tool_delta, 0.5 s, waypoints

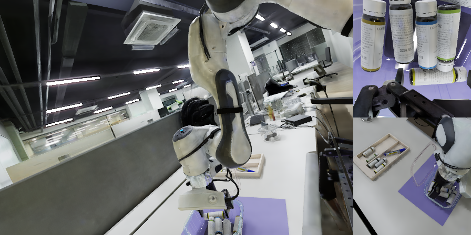R -20 411 497, -2 98 19, -93 -9 35, 83. Camera 434, -3 6 100, 92 38 0

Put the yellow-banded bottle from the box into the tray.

R500503504500499500499
